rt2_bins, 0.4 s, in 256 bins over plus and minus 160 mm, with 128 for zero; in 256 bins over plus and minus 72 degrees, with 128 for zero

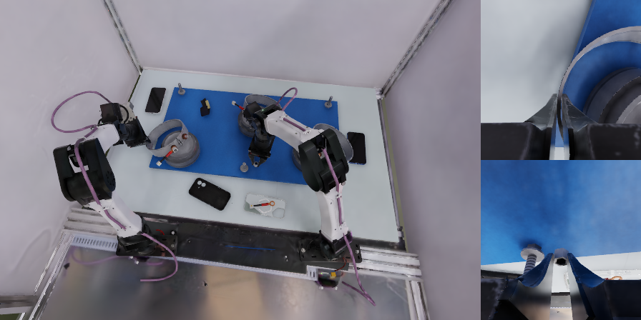R 315 -63 52, 3 4 -100, -31 -95 -5, 17. L 396 374 55, 57 -12 -81, 23 -92 30, 5. Camera -149 -25 937, 47 3 -88, 3 -100 -1

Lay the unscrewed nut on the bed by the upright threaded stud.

0 128 128 127 127 128 128 255 128 128 128 128 128 128 255
